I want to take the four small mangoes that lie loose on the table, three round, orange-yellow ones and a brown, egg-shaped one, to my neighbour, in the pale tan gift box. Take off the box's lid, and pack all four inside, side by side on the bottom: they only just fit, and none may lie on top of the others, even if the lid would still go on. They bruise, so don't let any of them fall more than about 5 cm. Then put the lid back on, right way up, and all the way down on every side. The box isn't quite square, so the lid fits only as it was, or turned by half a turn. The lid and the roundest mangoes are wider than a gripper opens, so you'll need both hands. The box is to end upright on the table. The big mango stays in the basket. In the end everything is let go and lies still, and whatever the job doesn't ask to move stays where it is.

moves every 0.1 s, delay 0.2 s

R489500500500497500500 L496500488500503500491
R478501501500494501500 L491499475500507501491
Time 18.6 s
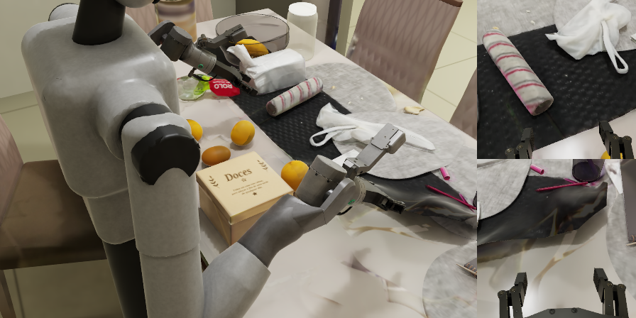C539 R576668429566557549560499420072e477658346 L509672550580558517522498403072e396658496

R473502501499487501500 L489500469500513502484
R474501500498482501500e512473455 L489499469500517502488
R477502497497482501500e519467453 L488500471500518503483
R478502497497482501500 L488501471500518503489
R477502498497481501500 L488500471501518502484
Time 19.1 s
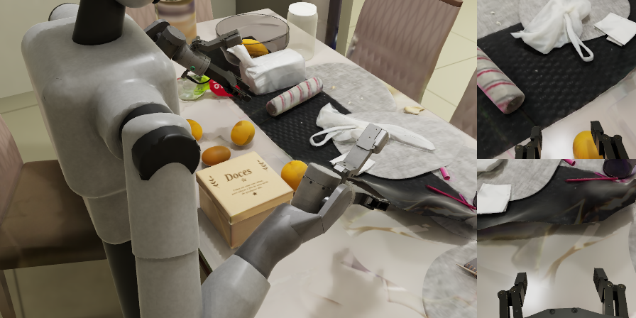C539 R565668430554559561575500434072e478650333 L506672538580560501502498400053e388654498

R478502498497481501500 L488500470501518502489
R478503498497481501500 L489500470500518503484
R478503498497481501500 L489500470500518503489
R478503498497482501500 L489500470501518502484
R478503498497482500500 L488501469501518502489
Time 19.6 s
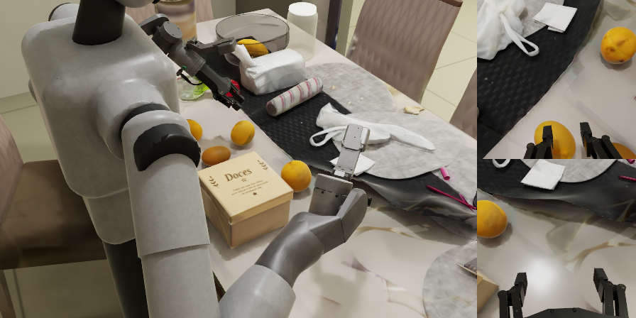C539 R553668431529562573593499464072e487634317 L500671523574563476470499404029e380645507

R477503498497481500500 L488500469501519503486e494477521
R477503498497481500500 L488500469501519503491e496474524
R479502499497482500500 L488501470502519502489
R479502499497481500500 L488501469501519502494
R479501500497481499500 L489499470501518502500e504475523
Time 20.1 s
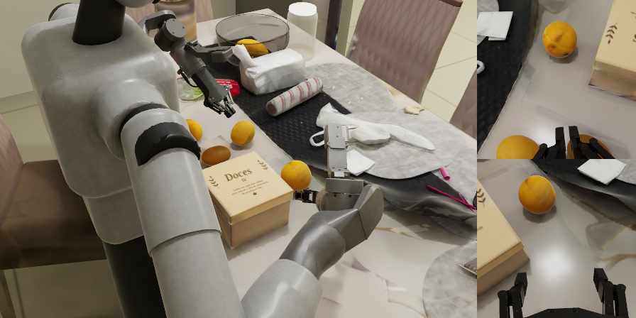C539 R540669431502565576600500497072e496622312 L494671508560567456441499419003e378635516

R480501500497482499500 L490498470502518501500e506471526
R479500500498481499500 L488500471503519501500
R479500500498481499500 L488499470502519501500
R481499500498483499500 L490498472502517501500e514481519
R484498502499486499500 L493499478503514501500e514481518
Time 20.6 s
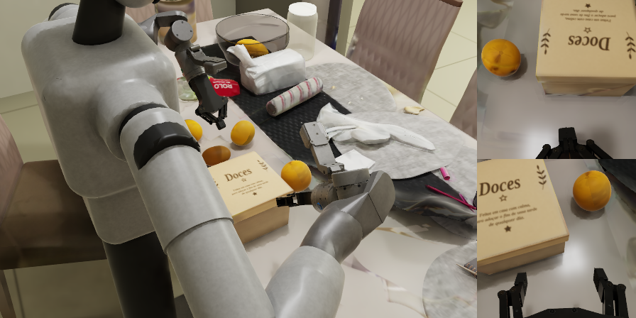C539 R528670430477568569595500531072e504618314 L488671492541569441418499442000e381625526

R487499502499488499500 L493499482502512501500
R493499502500493499500 L496498489500507500500
R495499502500497500500e505493500 L498499492501504499500e504489507
R493500500500498500500e505490498 L497500491e503486507
R492501499500497499500 L496499490500503500500
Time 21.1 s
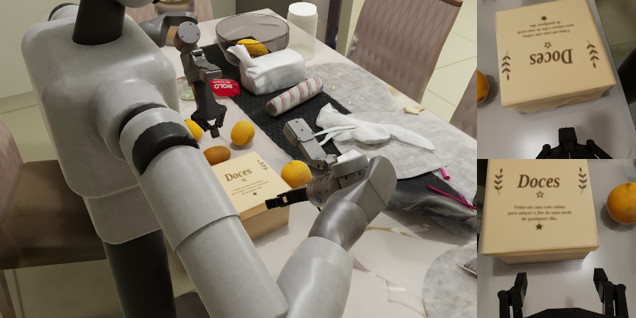C539 R521669431465570562587500549072e508620318 L485671484528571436409499459000e386620531

R492500500 L497499491
R493500500500498500500 L498499492500502500500e503494504
R494500500 L497500492500502500500e503492505
R493501499499498500500 L497499493500503500500
R494501499e504493499 L498499494
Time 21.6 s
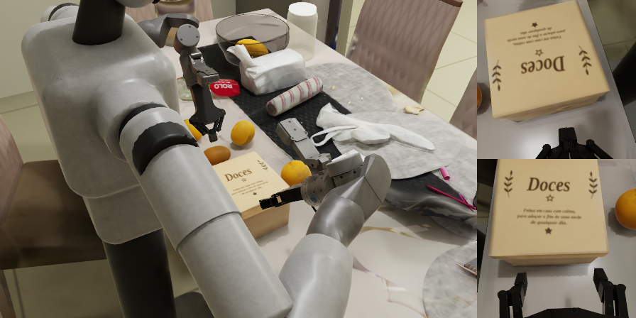C539 R518669431463570561585500552072e509618318 L484671480526572436407500462000e387617533

R496500500e504493499 L499499496
Le501496502
hold
hold
hold
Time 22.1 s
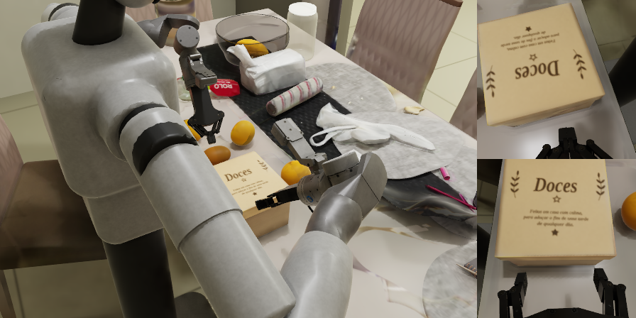C539 R516670431462571560584500554072e510616317 L483671478525572435407500464000e388615534

hold
hold
hold
hold
R498510501500501500500 L505510497500502500500
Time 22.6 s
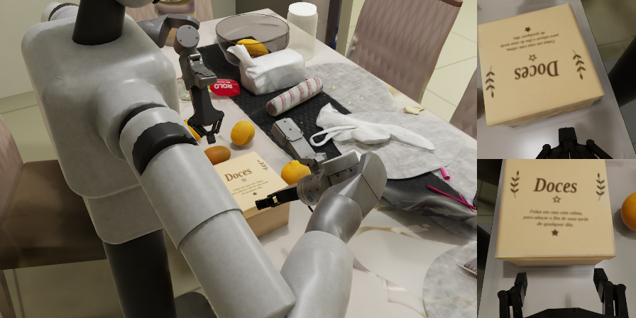C539 R515670431462571560584500554072e510617317 L483671477525572435407500464000e388616534

R495520502500503500500 L510520494500504500500
R491526502500503501500 L512526493500503500500
R491526503500503501500 L511526494500502500500
R493523505 L508523494e513510500
R493519506 L506519494e510504502
R494510507 L504510494
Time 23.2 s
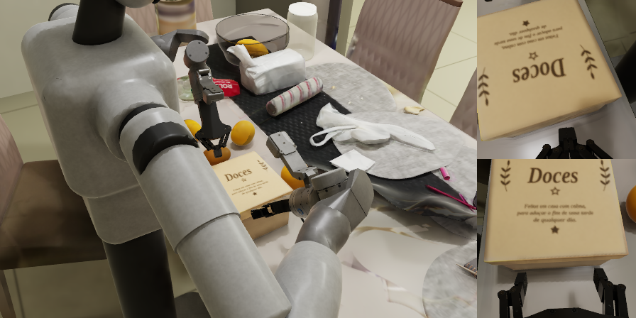C539 R514678432465570562587499550072e508619317 L487680475522572434405500469000e393625532

R494504508 L504504492
R497497508 L505499494
R495492508 L504494492
R494483507 L502485491e506493505
R493476507 L501478490e505489507
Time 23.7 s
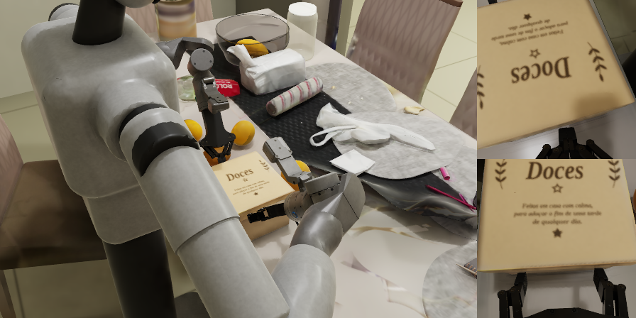C539 R512683434466572561588501548073e508623319 L489684473522573435405499467000e397627532

R493470507503498501500 L500472490498502499500
R492468506503498501500 L499470490498503499500
R492477506503498501500 L499479490498503498500
R492488506503498501500 L500489489498502498500
R492493505502498501500 L499495489497502499500
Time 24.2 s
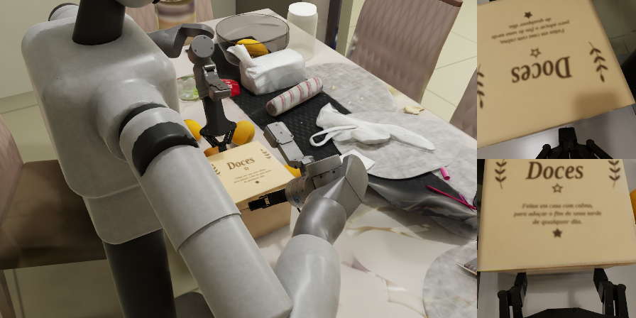C539 R513674435467572561588500548073e509620319 L490676474522574436405499467000e398623535

R491494505502498501500 L499495489497502499500
R491494505502498502500 L499495489497502499500
R491495505503498502500 L498495489497502499500
R491495505503498501500 L498495489497502499500
R491495505502498502500 L499495489497502499500
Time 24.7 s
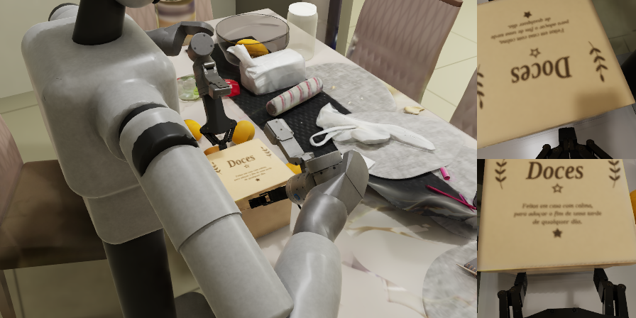C539 R513673435467573560588500548073e509620319 L490675474522574436405500467000e398622535

R492494505502498502500 L499495489497502499500
R492494505502498501500 L499495489497502499500
R491495505503498501500 L499495489497502499500
R491495505503498501500 L499495489497502499500
R502495495502500502500 L511495480497503499500
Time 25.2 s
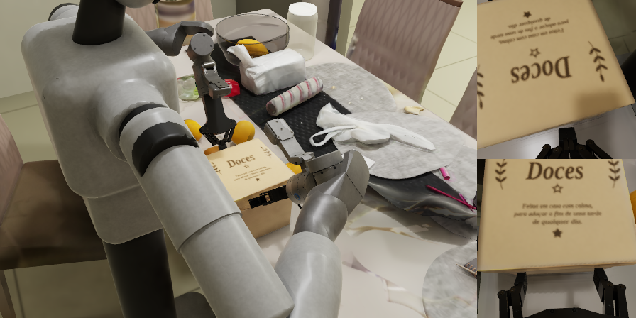C539 R513673435467573560587500548073e509620319 L490675474522574436405500467000e398623535

R512495484502501502500 L523495471497505499500
R509496488 L520494475498505498500
R509496488502501501500 L520494475498505498500e531509500
R513494484503502502500 L524496472498505499500e538509499
R517496480502503502500 L529495469498505499500
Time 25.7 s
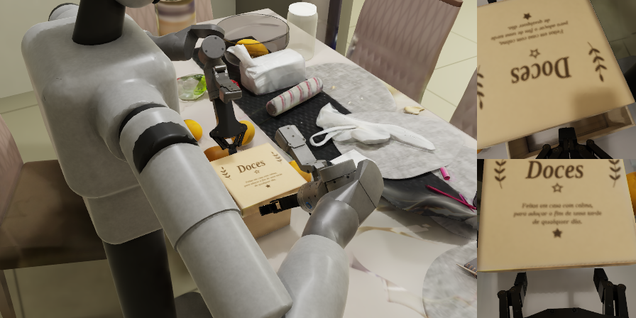C539 R519673429468573561589500546073e508614315 L497675468520574435405500470000e408629534

R517498480502503501500 L529495469498506499500
R518497480502502501500 L529496468498506499500
R517497481502502502500 L529496468498506499500e544500493
R517497481502503502500 L529497469498506499500e543496494
R517497481502503501500 L529496469499506499500
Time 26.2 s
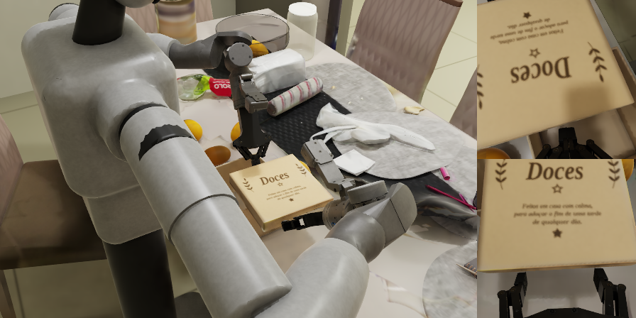C539 R530673418472572563591499542073e507602311 L509675459516573434403499475000e425634531

R517498481501502501500 L528495468498505498500
R517498483502502502500 L528496469499505498500
R518498483503502502500 L529498470499506499500e540492485
R517499483502503501500 L529498469499506499500e540488485
R517501484502503501500 L528499470499505499500
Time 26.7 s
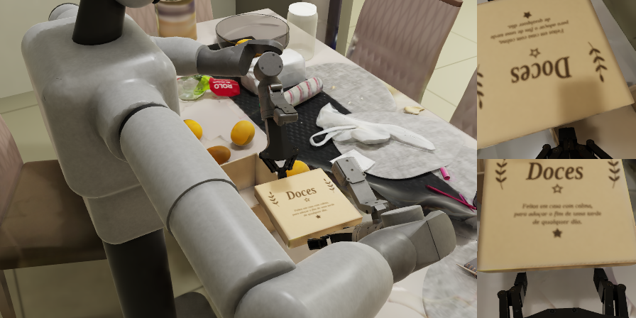C539 R543674405476572565593500536073e507592310 L525676447512573433402499482000e445633525

R517503483502502501500 L528501469498505499500
R517504484503502502500 L527501469498505499500
R516509486503502501500 L526508471499505499500
R515515489503502500500 L525515473499505498500e529492474
R513517491503501501500 L522517474499504499500e526491475
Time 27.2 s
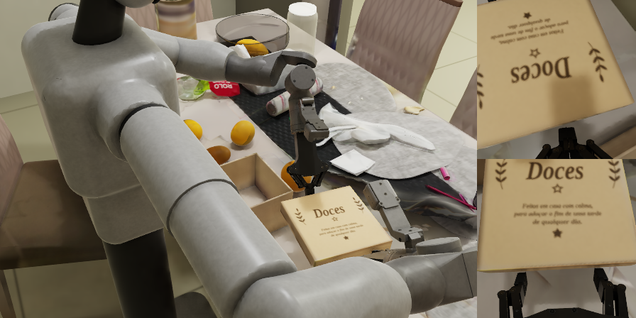C539 R554677393480573566596500530073e507594310 L540678436507573432401498488000e462629515

R507523496503501501500 L515521480499503499500
R503529501503500501500 L509527484499503499500
R499531503503499501500 L505531486
R498532506503499501500 L503533488
R496533507503499501500 L501534489
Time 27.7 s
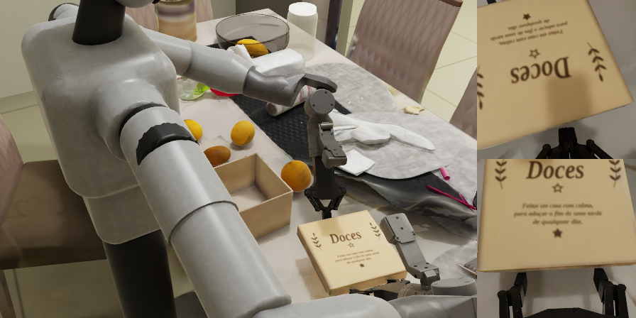C539 R561688386482573566596500526073e507607312 L548689430505573432400499492000e471628506

R494519508503499502500 L499521490
R494511508 L499511490
R496510508e504504505 L501508490e504498494
R496507502e504500503 L498505495e502497500
R498500497 L497497501
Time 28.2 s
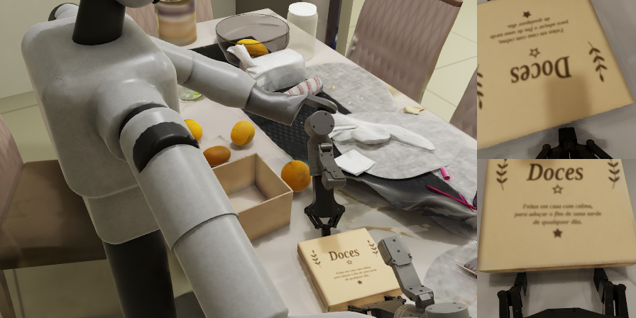C539 R562702386482572567597500526073e507617316 L549704430505573432400499492000e472632500

R500491493 L497488504
R502487490 L497485508
R502480490 L499479508
R500476493 L499475506
R499485496 L501468504500503498514
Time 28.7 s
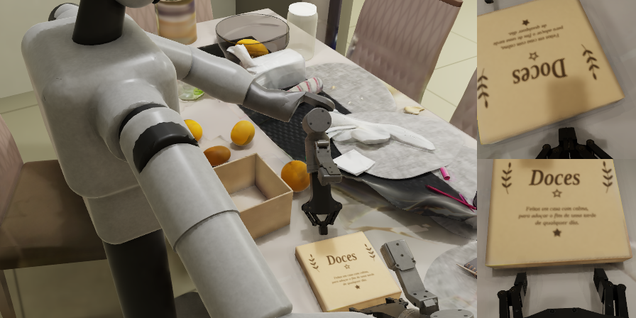C539 R562698383481570569596500527073e508615315 L547701431504572431400500494000e471630503

R499497498e503490498 L503464503500505496509
R498501499e503493500 L504475502500503496507e505482509
R500500499 L502476505502506495509e505479510
L499473512504510494510
L502466512504510493507
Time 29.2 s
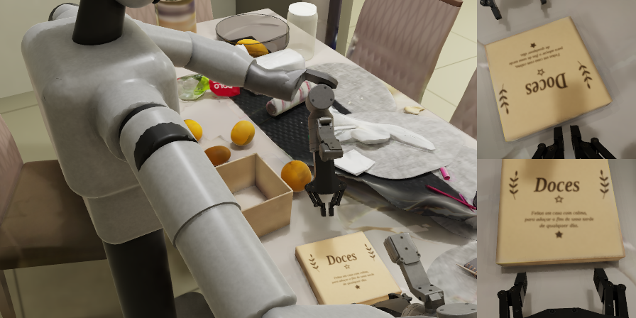C539 R562694382481570568596500527073e509609314 L548686433504572430400504499010e472623509

R496500511499499500500 L500470517505510492512
R494499522 L496471521505511490511
R494496525499498500500 L496477521505509492507e496474517
R494496528498497501500 L494482522506508493511e495473517
R493495534497496501500 L491485525506509493510
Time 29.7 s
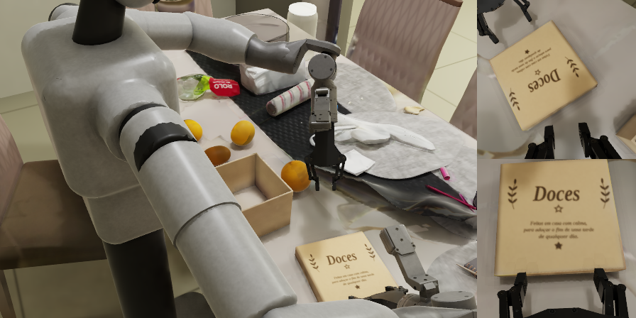C539 R561693387480571567596501528073e509610314 L546672440501576434403516518028e471613515

R492494539498495501500 L489485527506509493507
R495495525499497500500 L494492518505505496500
R496496523499497500500e508502507 L491493519506506496512e493477511
R495497527497497500500e511504511 L486493527508509495511e489472515
R494494534498496500500 L485490533508509494507
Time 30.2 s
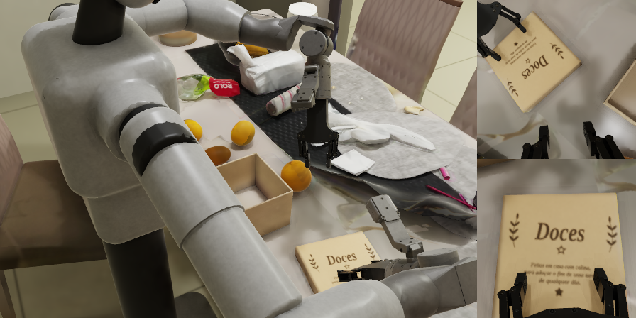C539 R557692400475573563594504533073e511615318 L543664449501580440408524530039e468605522

R493494534498496501500 L483493532508508495512
R493495532498496501500 L481497533509508496511
R493494533498496500500 L480497533509509497507e484475512
R496496522 L487498522506506498500e491474506
R495496522499497501500e512499512 L486499522506505499510
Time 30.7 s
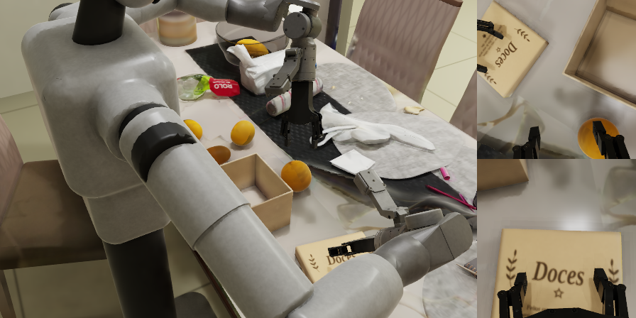C539 R554691414471576558593507537073e516619324 L534661463499587450416526547059e461595529

R494497525497497501500e516499517 L480501526507507500510
R495495532497497500500 L478502532508507500507
R497496522498498500500 L486501521506505500500e491481503
R495496521498497501500 L485503520506505501500e492479502
R495497525497497501500e515498520 L479504525507507501500
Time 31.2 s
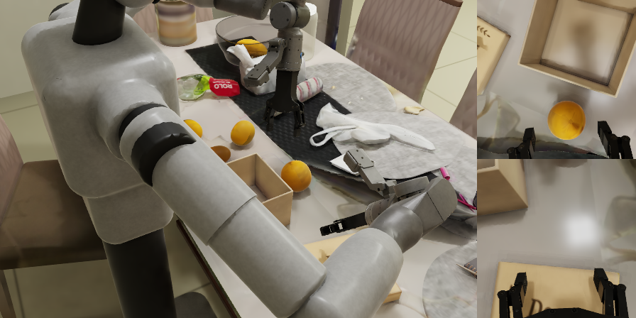C539 R552689427468579553591510541073e522622332 L525661475495592461423522560069e455587533

R493495532498496500500e518496525 L474506530507508502500
R498496520498498499500 L484504521505505501500
R498497521498498500500 L484506518504505502500e493484500
R496498525497497501500 L478508523505507503500e492481500
R493495532497496501500e516494529 L473509527506508503500
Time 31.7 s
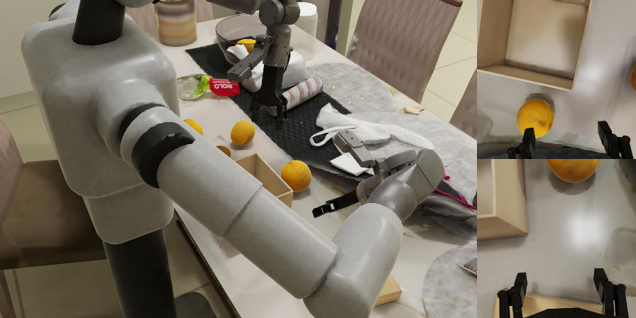C539 R548688439464580548588513545073e528622341 L516662486489595469429514569070e449581535

R497496521e513489518 L483506518504505502500
R498497520498498499500 L482509517503506502500
R497498524497498500500 L478513521503508503500e494489500
R493496531497496501500 L473517524503509504500e494488499
R497497520498498500500e510489522 L483511518504506503500
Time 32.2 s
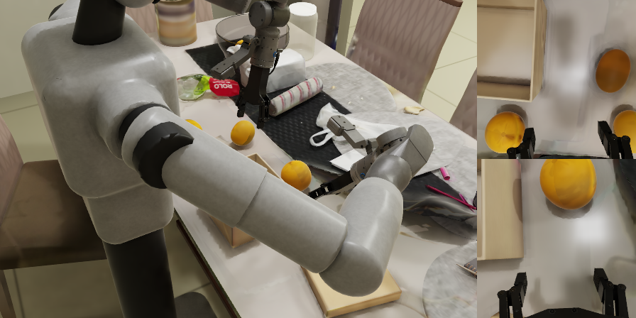C539 R547687450462582543587516547073e534620352 L506666495482596477438507578070e445577536

R497497520498498500500e510486522 L484515514502506502500
R499498520497498499500 L482520515502508502500
R495496524497497500500 L479522513501507503500e500501500
R496497519498498500500 L483518510501506503500e502498499
R499498511 L491510509502504502500
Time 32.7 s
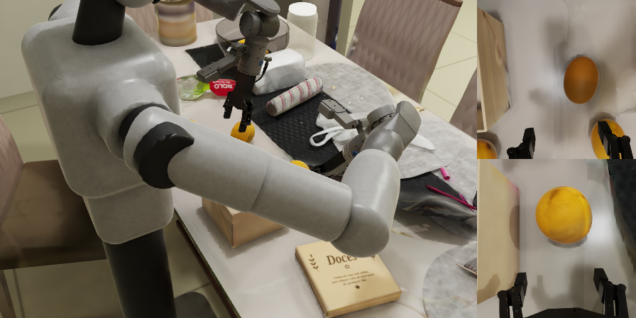C539 R544685463459583538584518551073e538617366 L495673503475595483448502585070e442576537

R500499508499500500500e505487510 L495510505501503501500
R500500508e505484512 L496513504
R501499508 L495513503500502501500
R501499507499499499500 L496511503
R500499507 L497509504501502501500
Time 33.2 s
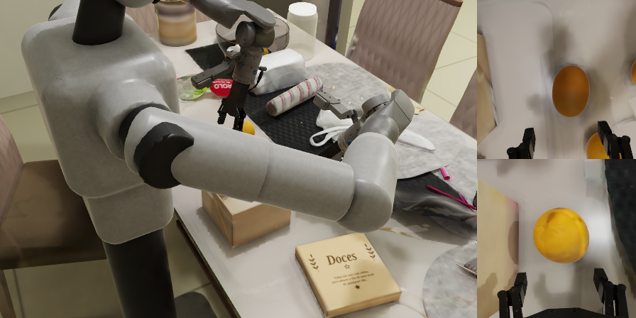C539 R542684469457583536583521552073e539614374 L490680505471594484454501589070e443576537

R500499506 L497509504
R500500505e503490508 L497509503
R500500505e503488509 L497509503500502501500
R502500503499499499500 L498507503
R501499501 L499504503
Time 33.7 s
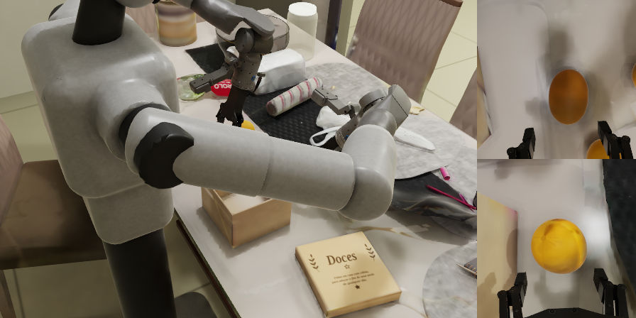C539 R541684473457583535583521552073e540612378 L489684506470594484456501590070e444579537

L500502502
L500501502
L500501502
L500501502
hold
hold
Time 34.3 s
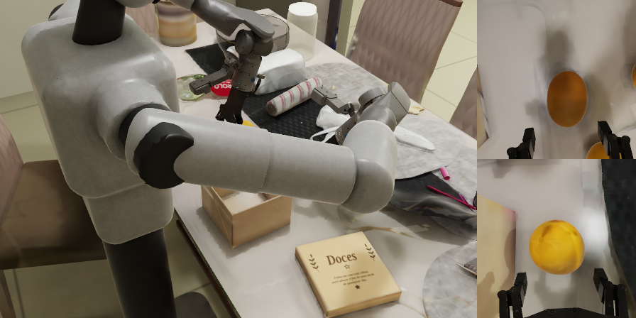C539 R541684474457584534583521553073e540610379 L488685506469594484456501590070e444579537

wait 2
R495510504
R489520509
R487523509
R489520507
R493515505
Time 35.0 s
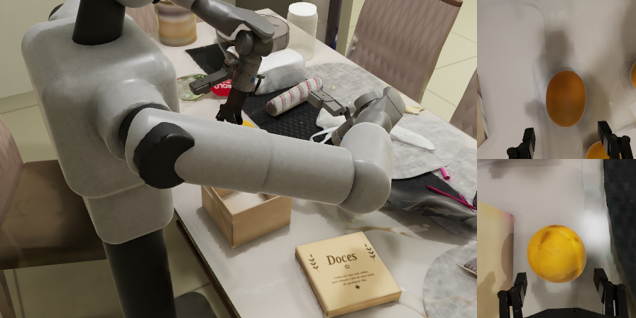C539 R539688476457584534583520553073e540612381 L488685507469594485457500590070e444580537

R494513504e499500508
R497508502e500498506
R501503500
R501501501500499500470
R501501501500499500470
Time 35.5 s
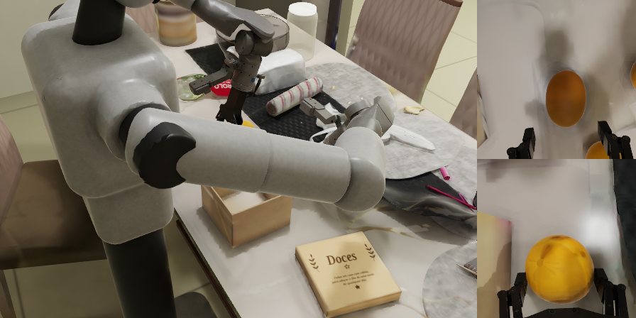C539 R536694478457584534582521553073e539613383 L488685507469594485457500590070e444580537

R501501501500500499472
R500501501500500499473
R500501500500500500473
hold
hold
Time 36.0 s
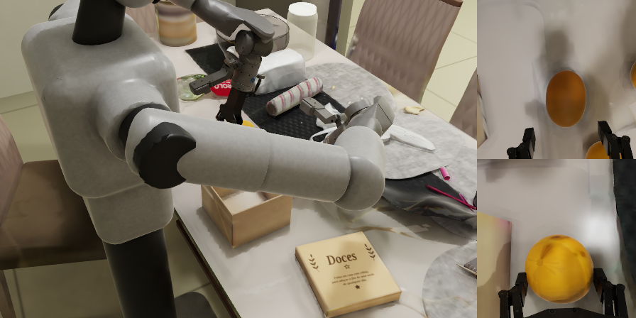C539 R536694478457584534582521553071e539613384 L488685507469594485457500590070e444580537

R500489500
R500478500
R500469501
R499467502
R499478502
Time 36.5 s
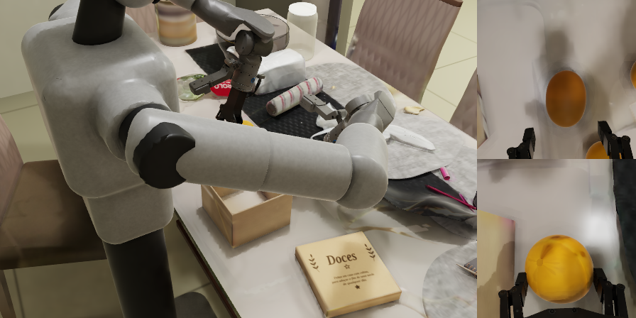C539 R536690477457584533582521553071e539612383 L488685507469594485457500590070e444580537

R499489502
R499496501
R499497501
R499497501
R499496501
R499497501
R499498500
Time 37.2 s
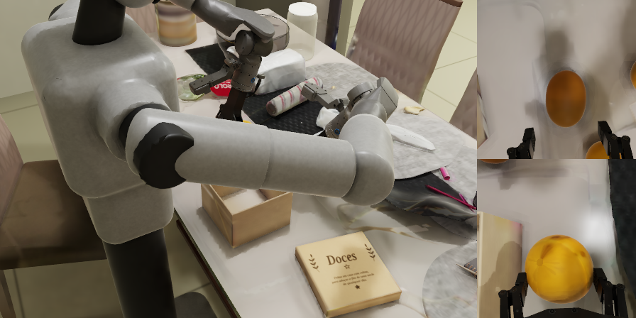C539 R536684478457584533582521553071e540609381 L488685507469594485457500590070e444580537

hold
hold
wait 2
R498489500502502501490
R496478499504505503490
R494473497506510504490
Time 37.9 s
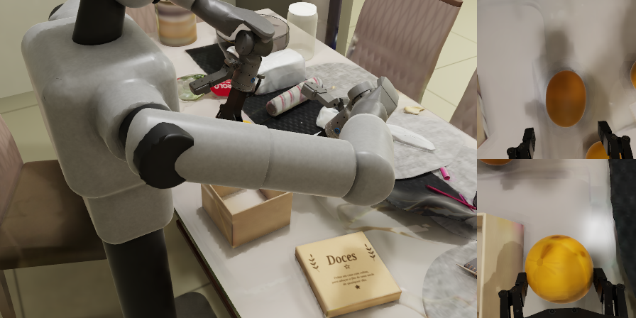C539 R536683478457584534582521553071e540608381 L488685507469594485457500590070e444580537

R491474495506514505490
R485478491506515505490
R481480491506515505490
R478482489505516504490
R476483488503516503490
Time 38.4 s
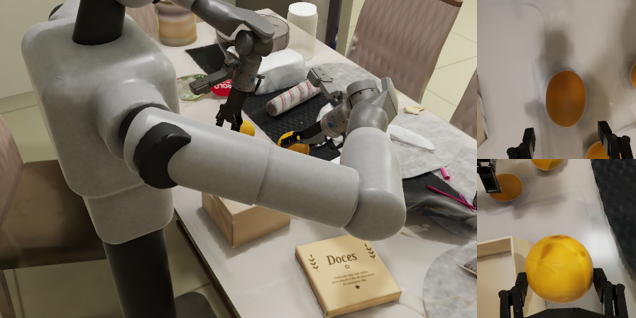C539 R531669476460576552591523536071e540611365 L488685507469594485457500590070e444580537

R474485486501516503490
R473486486499516503490
R472489486496515503490e487516484
R472490487495515503490e491509490
R475493487493515502490
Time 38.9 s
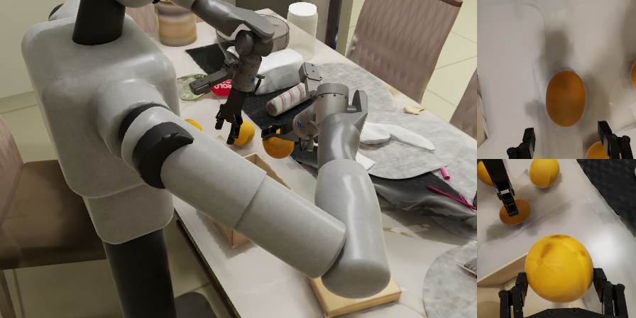C539 R521661470475573563596528507071e533621350 L488685507469594485457500590070e444580537

R475495486492515502490
R482497491494509501490
R483500492495507501490e509484501
R487501493495509502490e509483502
R486501491494507501490
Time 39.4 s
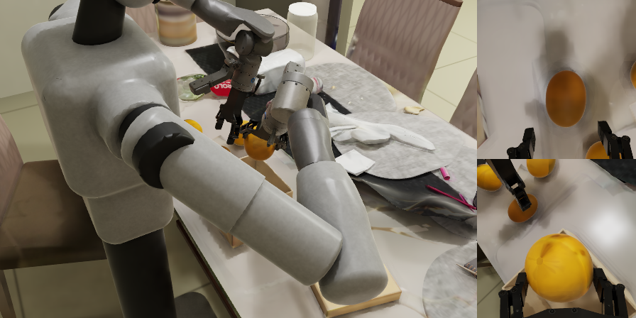C539 R510658465485579560593531482071e531622348 L488685507469594485457500590070e444580537

R492500495497504500490
R493502498498502501490
R495506497498502501490
R494506498498501501490
R494506497498501501490
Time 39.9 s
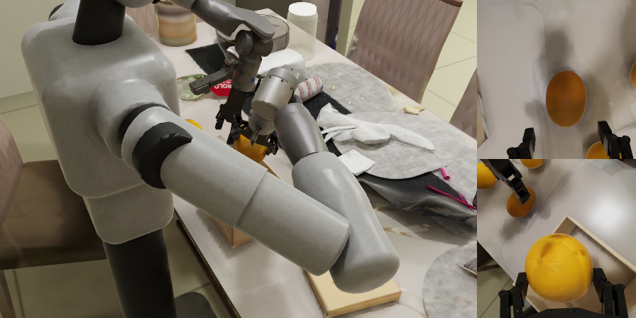C539 R506659462489582556590532470071e534617349 L488685507469594485457500590070e444580537

R494506497497501501490
R494507497497502501490e504495504
R495504499e504493503
R497502499
hold
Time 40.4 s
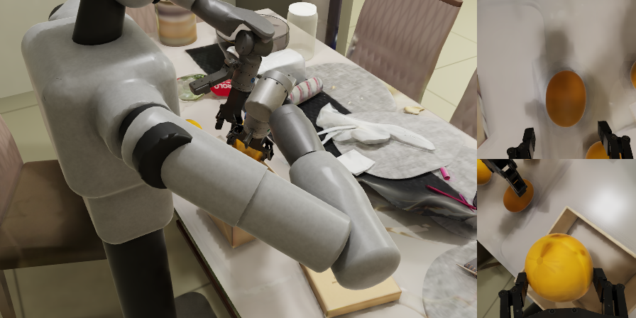C539 R503662461489584552588533466071e534617350 L488685507469594485457500590070e444580537

hold
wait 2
R504514502 L496511501
R507527504500502500490 L492521501
R505537503 L489526498
R500538505 L490526497
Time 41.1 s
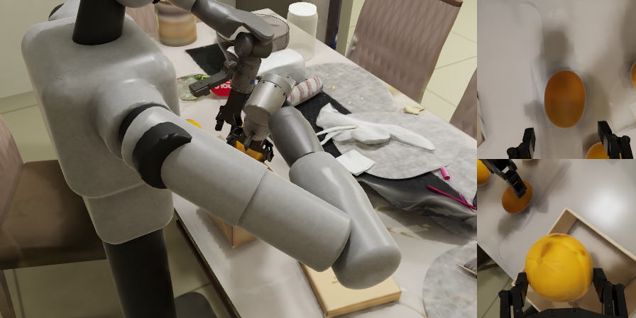C539 R504665461490584553588532466071e534617350 L488688507469594486457500590070e444581538

R498528503 L493518497
R498527503 L494514497e496515503
R500531506 L496514498e495516503
R499534504 L495514497
R498530504e491517503 L496512498
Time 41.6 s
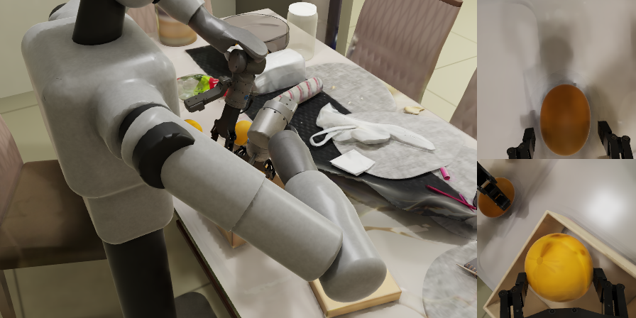C539 R506680464490584553588532465071e531624351 L484698506469594486457500590070e443588539

R498523502e492514502 L498506500500499500473
R498517501 L500502501500499500473
R499509500500500500514 L501500501500500500483
R498503500 L501500501500500500486
R498501500 L500500501500500500486
